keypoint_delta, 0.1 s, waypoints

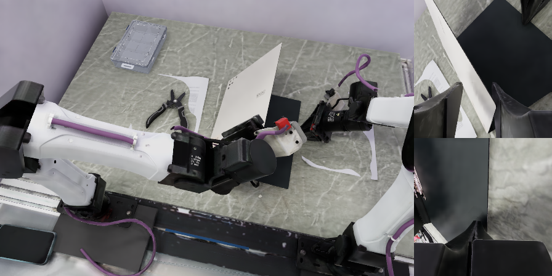R 265 703 391, -62 69 36, 66 71 -22, 0. L 99 529 292, 54 39 75, 58 48 -66, 36. Camera 717, 0 88 47, 100 0 0

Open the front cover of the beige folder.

R501501500499502498500502498 L469472510485521495478544489
